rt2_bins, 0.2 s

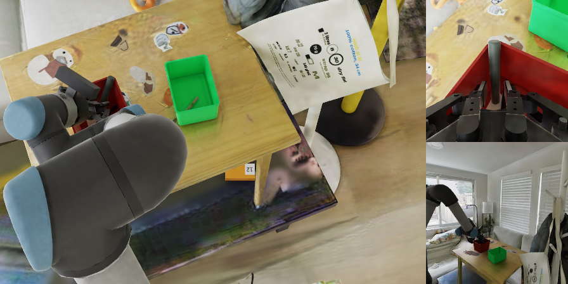R 561 171 593, 46 -41 -79, -73 -67 -8, 25. Camera -111 68 1744, 40 -10 -91, -25 -97 0

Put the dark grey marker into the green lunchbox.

0 128 125 125 128 128 128 179
